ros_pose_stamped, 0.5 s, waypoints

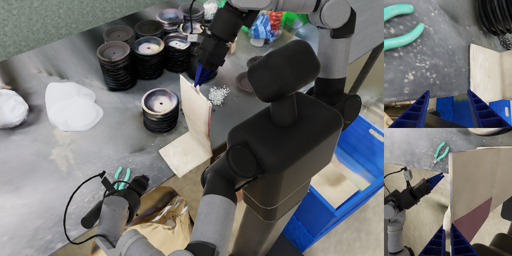R 279 105 360, -1 62 -78, 2 -78 -62, 9. L 245 372 68, 58 -55 -60, 2 -73 68, 50. Camera -265 529 987, 51 -38 -78, -60 -80 0
right_pose: {position: {x: 0.2794, y: 0.1046, z: 0.3596}, orientation: {x: -0.944, y: -0.012, z: 0.002, w: 0.330}}
right_gripper: {position: 0.0088}
left_pose: {position: {x: 0.2452, y: 0.3715, z: 0.0675}, orientation: {x: 0.886, y: 0.119, z: 0.282, w: 0.348}}
left_gripper: {position: 0.0500}

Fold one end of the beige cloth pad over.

right_pose: {position: {x: 0.2788, y: 0.1367, z: 0.3554}, orientation: {x: -0.936, y: -0.012, z: 0.004, w: 0.350}}
right_gripper: {position: 0.0000}
left_pose: {position: {x: 0.2403, y: 0.3656, z: 0.0660}, orientation: {x: 0.872, y: 0.143, z: 0.288, w: 0.368}}
left_gripper: {position: 0.0504}
